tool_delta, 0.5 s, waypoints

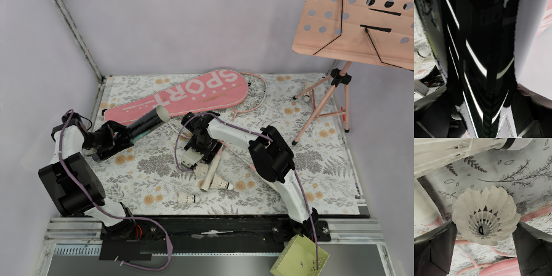R -24 926 504, -11 99 7, -84 -13 52, 65. L -325 819 490, 48 77 41, -34 -27 90, 66. Camera 955, -2 86 51, 100 3 0

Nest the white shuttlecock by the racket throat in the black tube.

R506498496501500501463 L500500500500500500459
